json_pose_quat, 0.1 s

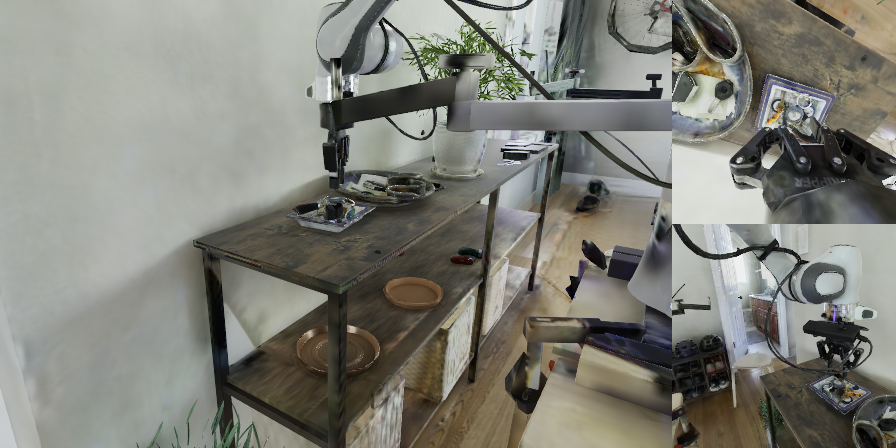R 621 -29 95, -1 1 -100, -36 93 1, 44. Camera 68 758 322, 55 -77 -32, -82 -58 0
{"arm": {"position": [0.621, -0.029, 0.095], "rotation": [0.003, 0.183, -0.983, -0.004], "gripper": 0.044}}

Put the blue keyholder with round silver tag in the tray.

{"arm": {"position": [0.622, -0.030, 0.162], "rotation": [0.003, 0.183, -0.983, -0.001]}}
